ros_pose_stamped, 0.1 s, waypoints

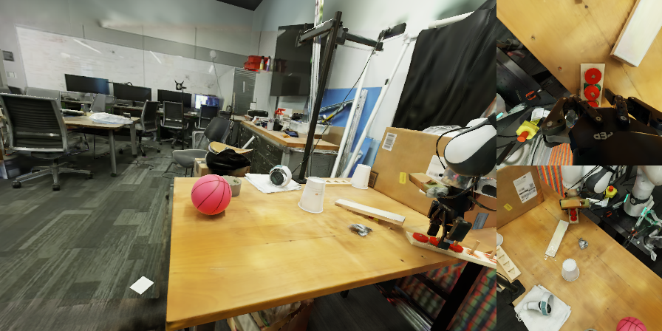R 400 -174 25, 0 0 -100, 79 -61 0, 58. Camera 91 535 330, 91 -30 -29, -28 -95 13
pose: {position: {x: 0.4004, y: -0.1738, z: 0.0250}, orientation: {x: -0.896, y: -0.443, z: 0.001, w: 0.001}}
gripper: {position: 0.0581}

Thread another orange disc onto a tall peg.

pose: {position: {x: 0.3995, y: -0.1739, z: 0.0279}, orientation: {x: -0.893, y: -0.450, z: -0.002, w: -0.001}}
gripper: {position: 0.0585}
